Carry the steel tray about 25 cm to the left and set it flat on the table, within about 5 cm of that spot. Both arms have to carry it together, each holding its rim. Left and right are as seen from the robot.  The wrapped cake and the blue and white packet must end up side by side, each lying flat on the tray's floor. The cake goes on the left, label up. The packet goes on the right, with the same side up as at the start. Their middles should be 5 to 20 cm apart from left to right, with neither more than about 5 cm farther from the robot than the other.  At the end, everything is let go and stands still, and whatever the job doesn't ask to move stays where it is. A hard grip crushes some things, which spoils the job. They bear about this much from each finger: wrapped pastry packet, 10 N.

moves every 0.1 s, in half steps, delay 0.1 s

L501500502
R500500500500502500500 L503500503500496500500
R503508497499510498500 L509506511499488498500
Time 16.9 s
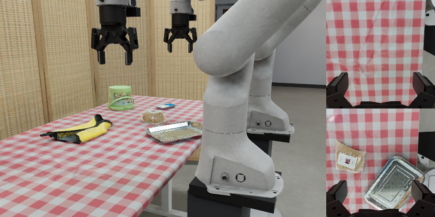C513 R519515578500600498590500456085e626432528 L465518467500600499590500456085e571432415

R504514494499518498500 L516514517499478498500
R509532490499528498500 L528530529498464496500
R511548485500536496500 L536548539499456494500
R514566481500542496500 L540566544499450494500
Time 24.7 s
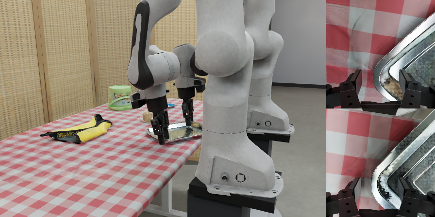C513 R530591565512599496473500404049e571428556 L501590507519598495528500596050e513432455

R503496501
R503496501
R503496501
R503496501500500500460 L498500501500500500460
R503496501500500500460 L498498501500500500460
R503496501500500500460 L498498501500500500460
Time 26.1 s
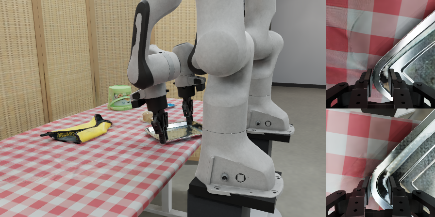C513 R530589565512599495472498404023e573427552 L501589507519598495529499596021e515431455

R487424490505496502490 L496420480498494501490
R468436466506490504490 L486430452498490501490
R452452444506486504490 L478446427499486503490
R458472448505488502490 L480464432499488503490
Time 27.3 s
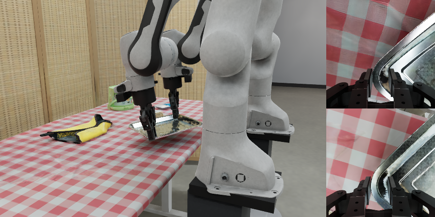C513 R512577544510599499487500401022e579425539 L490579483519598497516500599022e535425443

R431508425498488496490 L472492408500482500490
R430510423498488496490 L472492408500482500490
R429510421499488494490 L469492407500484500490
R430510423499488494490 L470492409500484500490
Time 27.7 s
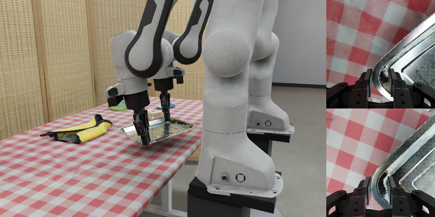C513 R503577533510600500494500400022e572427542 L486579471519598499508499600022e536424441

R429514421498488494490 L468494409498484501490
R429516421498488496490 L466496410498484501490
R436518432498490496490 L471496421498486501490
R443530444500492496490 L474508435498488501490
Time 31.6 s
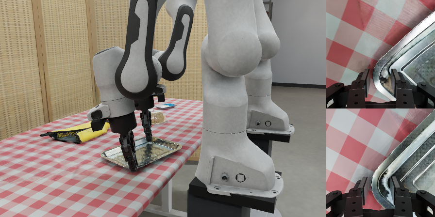C513 R486590515512599500503500400035e548438541 L478589450519598501495500600033e517427437

R504468498500496500510e530482483 L500468500502502499512
R506450499e545472483 L500446500
R514430512499494498500 L502426514503504501500
R521416524498490496500 L502410530503508503500
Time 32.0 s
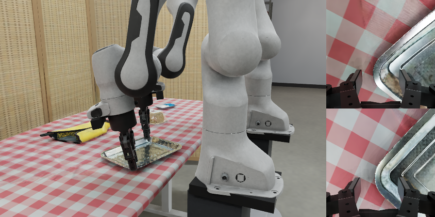C513 R484586515510599501502501400050e550437540 L478587450520598500493501600050e521426438

R528430551497486497500 L505422559504516505500
R534448575497482497500 L511438582504520505500
R539468581497482497500 L515458587506520504500
R542486589496480495535 L518476594505520502535
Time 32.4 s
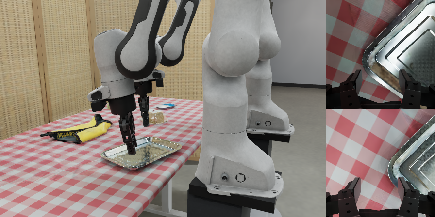C513 R484576522509600502505501400050e559432541 L477577457517598499499501600050e535424439

R542494589494480496535 L516486598507518501535
R540498589494478496532 L514490605507518501533
R533498562495482498522 L510492585506514499524
R529498562494482501513 L509496587508514499515
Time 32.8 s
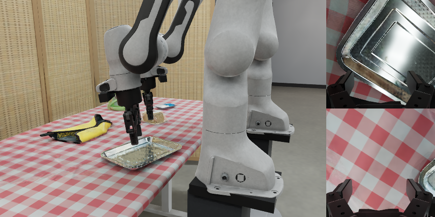C513 R487575537510599502512501401076e563430544 L480575469515599498508501600075e539424440

R527500563494482501500 L508500595508514499506
R528500575494480501500 L509502607508516499500
R524500557494482501500 L508504590508512499500
R522500562494482502500 L507506593508514499500
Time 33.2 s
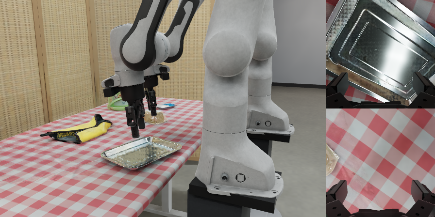C513 R489575548510599502517501401084e565429546 L481574480513599498515500599085e538424442

R524502566493480503500 L506506595506516499500
R524502577493478503500 L504506607507518501500
R523502560494482502500 L503506588506514499500
R522502562494482502500 L504506592506516499500
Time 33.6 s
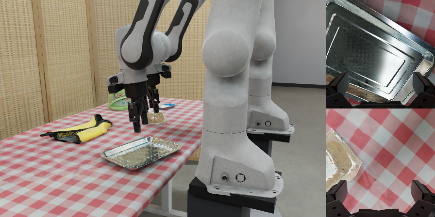C513 R491575560509600502523500403084e566429549 L482574491512599499522498598085e535425444

R521502565494482502500 L503508594504516500500
R523502575495478504500 L504508605505518502500
R520502557495482504500 L505508587504514500500
R521502560494482502500 L506508591506516499500
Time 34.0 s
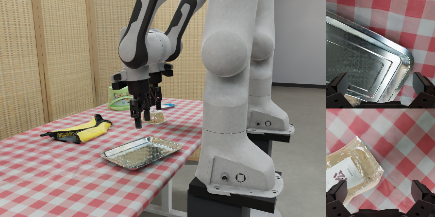C513 R493575571508600502528499404084e567429551 L483574503510599499529498596085e530426446

R521502565494480502500 L505508593504518500500
R521502576494478502500 L505508604504520500500
R515502556494482502500 L505508587504514500500
R513504562494482502500 L506508591506514498500
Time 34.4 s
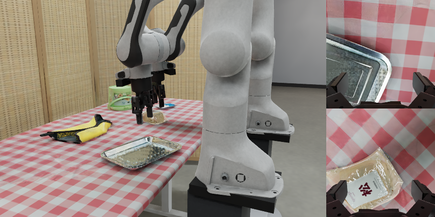C513 R495575582507600502533499406084e568429554 L484574514508600499536498593085e524427449

R509504566495480504500 L505510593504516498500
R507504577495478504500 L505508602504520500500
R504506561494482502500 L503508584504516498500
R504510566494482502500 L504510585502516499500
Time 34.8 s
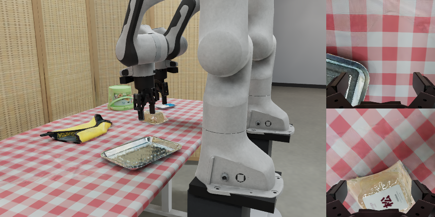C513 R498574593505600502539500408084e569429556 L485574526506600500543497590085e519429453

R503514568494482502500 L502512586500516500500
R503516579494480501500 L502510597500518500500
R500518561494484501500 L502510577497514499500
R502518566494482501500 L501512580497516497500
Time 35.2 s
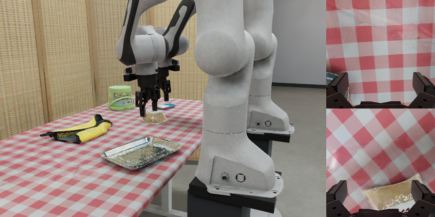C513 R500573604504600503543501410084e568430559 L487574538505600502549496587085e514432457

R501520569494480501500 L499512583496516500500
R503518579492480501500 L496512593496518500500
R501518563492484501500 L497512575496516500500
R502518566494482501500 L499512579496516500500
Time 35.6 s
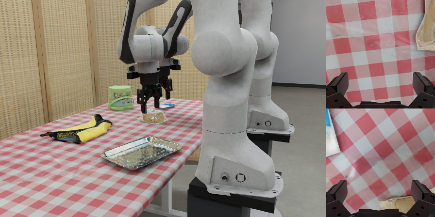C513 R501573616503600503548501412084e567431563 L488573549504600502555496583085e510435462

R504518570494480501500 L499514583496518502500
R503518579492478501500 L497512595494520502500
R502518560492482501500 L497512575494516502500
R503520564491482499500 L497514580494516502500
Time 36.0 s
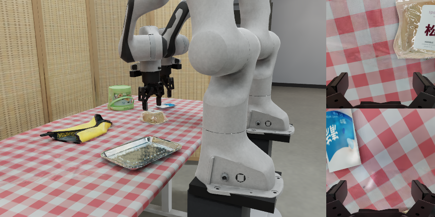C513 R502573627501600503553502415084e566433567 L489573560503600502561496579085e507439468

R503522568491482499500 L497516584494516502500
R504524576491480499500 L494516594494518502500
R501524558491484499500 L495516574494514502500
R500534552491484499500 L495522570494514502500
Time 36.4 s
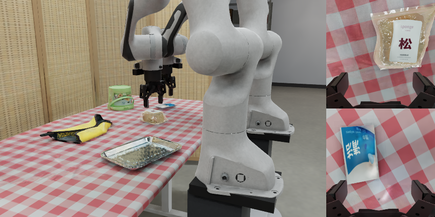C513 R504573639500600504558503418084e565435572 L490573571502600502566497575085e505444474

R498544540491484499500 L493528560494514502500
R495548535491484499500 L491528556494514502500
R495546530491486499500 L491526550494514502500
R494548522491488499500 L490526539496512502500
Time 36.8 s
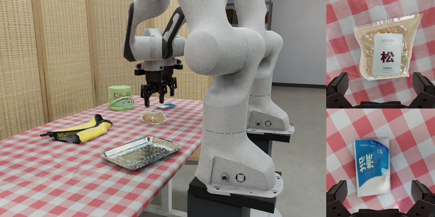C513 R505576646501600504561502421084e563438577 L491575579501600502569498572085e504449479

R492546512492490501500 L490524528496510502500
R491544504492490501500 L490522517494510502500
R489542500493490503500 L490520513494510502500
R489540500493490503500 L490518513494510502500
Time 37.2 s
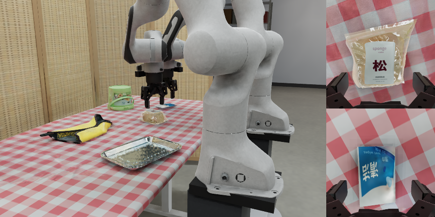C513 R506580649502600503562501422084e561440580 L491577583501600502570498571085e503452482

R487536501493492503500 L492518512494510502500
R488536498495492504500 L491516510494508502500
R488534497495492504500 L491516508496508502500
R487530495495492504500 L492514506496508502500
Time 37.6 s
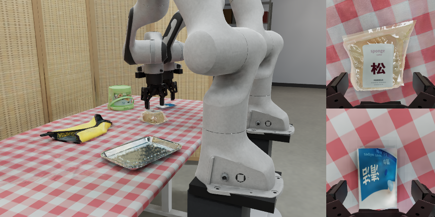C513 R506582650502600502562501422084e560442581 L491579583501600502570498571085e503453483

R489526494493492505500 L492512506496508502500
R487522495493492505500 L492510506496508502500
R487520495495492504500 L492508506496508502500
R487520495495492504500 L492508506497508503500
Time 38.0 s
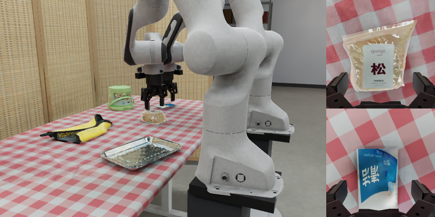C513 R506583650502600502563501422084e559443582 L491579583501600501570498571085e502454483

R489520494494492502500 L492508506496508502500
R491520495494494502500 L495506504496506502500
R493514499496494502500 L497504503
R496508500
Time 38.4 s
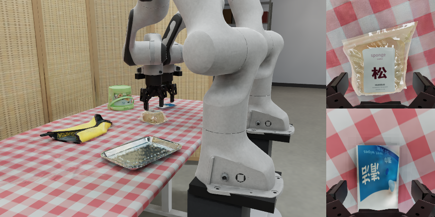C513 R505585649501600500564500423084e559444583 L490580584500600500573500569085e503455484

hold
hold
R500496500
R501496497
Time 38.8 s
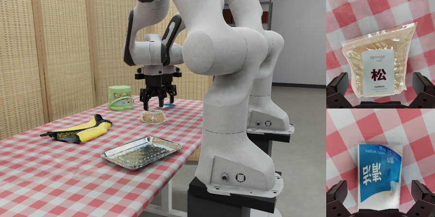C513 R504587650500600500565500424084e558445584 L489581584500600500573500568085e503455485

R503496497
R503496497
R503496497
R503496497
R503496497
R503496497
R503498497 L501500497
R501502497 L502504499
R501510497500504500500 L504516498
R499518498 L504526498
R499522498 L504530500
R499526498 L505532502
R499528498 L504530505
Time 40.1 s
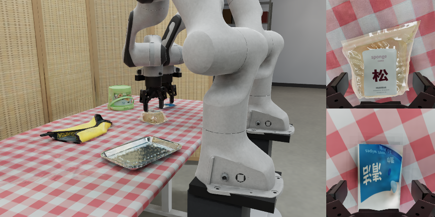C513 R504587649500600500565500424084e558445584 L489583583500600498573501568085e502456486

R497530499 L504528509
R497530499 L503528512
R496526502 L502524514506498499500
R496524502 L503522516506498499500
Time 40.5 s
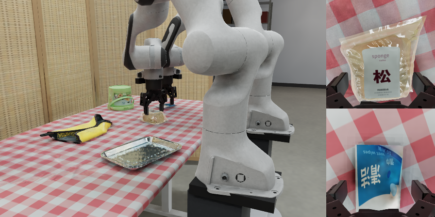C513 R505589649500600499565499424084e557446585 L490586582500600497574502568085e502457486

R496520502 L501520517507498501500
R494518502 L501516517507498501500
R494516502 L501512517507496501500
R494514502 L503510516506496499500
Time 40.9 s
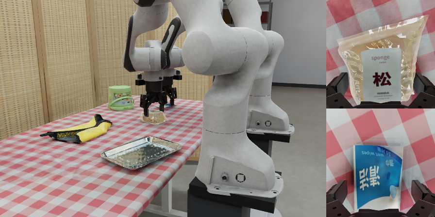C513 R505590649500600499565499424084e557446586 L490587582500600497574502567085e502458487

R494514502 L503508516504496500500
R494514502 L503508516504496500500
R494512502 L502508514
R496510502 L500506511
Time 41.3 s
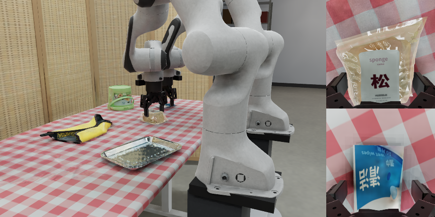C513 R505591649500600500565500424084e556447586 L490588583500600498573501568085e502459487

R495504504 L501504506
R495500504
R497498503
hold
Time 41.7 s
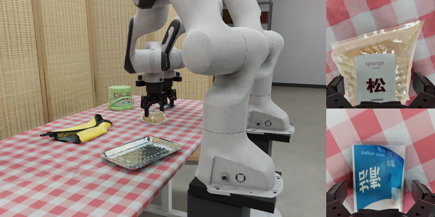C513 R504592649500600500564500423084e556448586 L490589585500600499573500569085e502459488

hold
hold
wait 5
R502500499500500500460 L499498498500500500488
R502500499500500500460 L499498498500500500488
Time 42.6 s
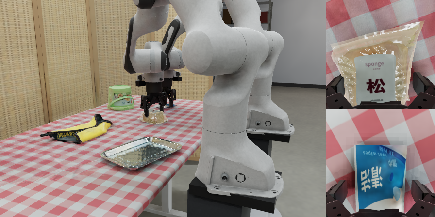C513 R504592650500600500564500423083e556448586 L490589585500600500573500569084e502460488

R502500499500500500460 L499498498500500500490
R502500499500500500460
R502500499500500500460 L500498496
R502502499499500498460 L500498496
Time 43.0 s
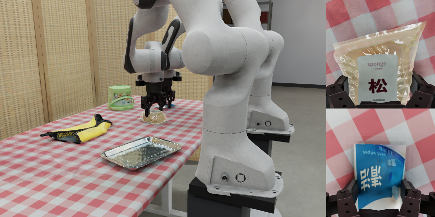C513 R504592650500600500564500423052e556448586 L490589585500600500573500569073e502459488

R504498498499500498460 L500494496
R504492498499500498460 L500490496
R504470498 L500468496
R504448498 L500448496
R502428499 L500428496
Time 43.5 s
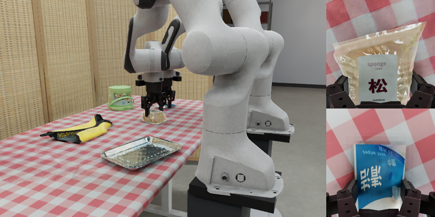C513 R504592650500600500564500423052e556447586 L490588585500600500573500569073e502459488

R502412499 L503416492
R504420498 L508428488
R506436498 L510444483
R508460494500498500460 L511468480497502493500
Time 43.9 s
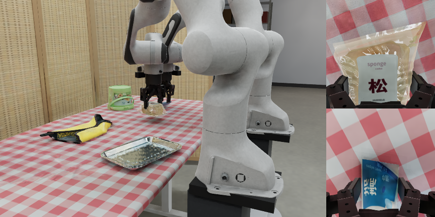C513 R503583650499600500564500423045e559444583 L488579587497600501573501569073e504455486

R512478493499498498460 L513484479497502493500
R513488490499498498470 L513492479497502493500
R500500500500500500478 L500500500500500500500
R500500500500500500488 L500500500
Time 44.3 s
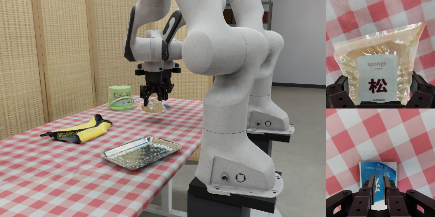C513 R503581650499600500564500423007e560442582 L488577586497600501572501569073e505454485

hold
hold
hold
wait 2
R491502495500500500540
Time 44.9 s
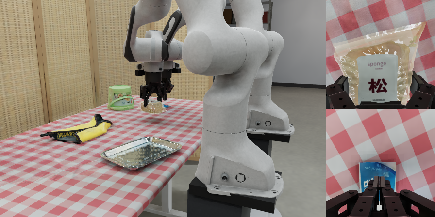C513 R503581650499600499564500423001e560442582 L488577586497600501572502569073e505454485

R485504489500498500540
R478510483500496500540
R475516482502496499540
R477518486502496499540
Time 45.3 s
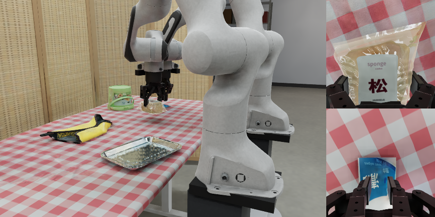C513 R501581648499600499564500423028e559442582 L488577587497600501572502569073e505454485

R478518490502498499540
R481516495504498498540
R482514499504498498534
R484512503504498500524
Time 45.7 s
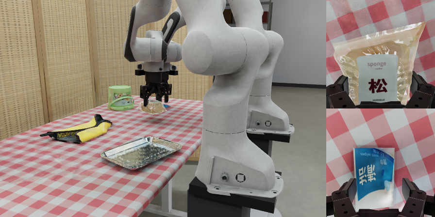C513 R499584645500600498565498424065e558443582 L488577587497600501572502569073e505454485

R487512505504498500515
R488514507504498500505
R491512508
R491508508
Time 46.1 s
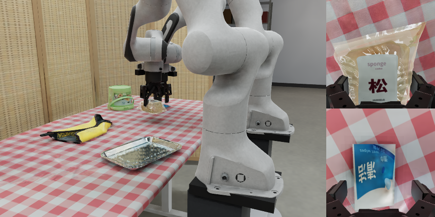C513 R498585644500600498565499424085e557444582 L488577587497600502572501569073e505454485

R492506508
R492504508
R493502509
R493502509
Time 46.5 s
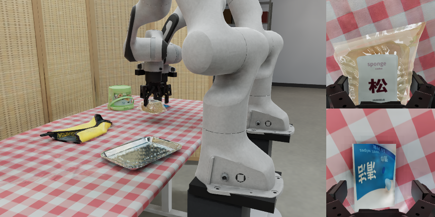C513 R497586644500600498565499424085e556445583 L488577587497600502572501569073e505454485

R494502507
R496502506
R500502504
R502502504
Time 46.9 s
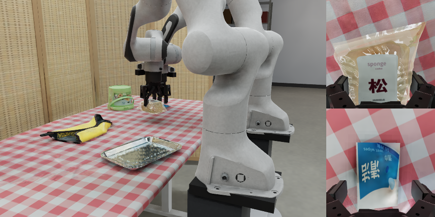C513 R496586645500600499566500425085e556445583 L488577587497600502572501569073e505454485

R503500503
R503500503
hold
hold
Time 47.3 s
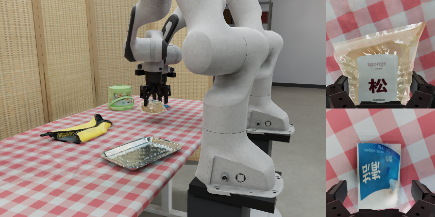C513 R496586645500600500566500425085e556445583 L488577587497600501572501569073e505454485

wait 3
R500502500
R500504500
R498514501
R497520503
R497522503
